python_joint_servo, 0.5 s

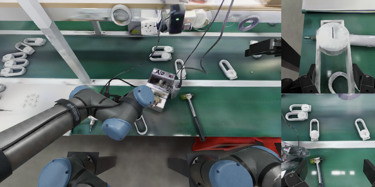R joints -71 -53 -111 -77 82 15, 369 -367 438, 50 1 -87, 1 -100 0, 88. L joints -118 -84 -133 -71 122 -124, 259 176 111, 1 59 -81, 100 -2 0, 60. Camera 77 5 762, 42 1 -91, 1 -100 0
right.servo_j([-1.246, -0.920, -1.938, -1.351, 1.424, 0.263])
right.gripper.move(0.088)
left.servo_j([-2.063, -1.467, -2.327, -1.243, 2.121, -2.156])
left.gripper.move(0.060)

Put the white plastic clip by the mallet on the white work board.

left.servo_j([-1.557, -1.365, -2.568, -0.768, 2.200, -1.562])
left.gripper.move(0.050)
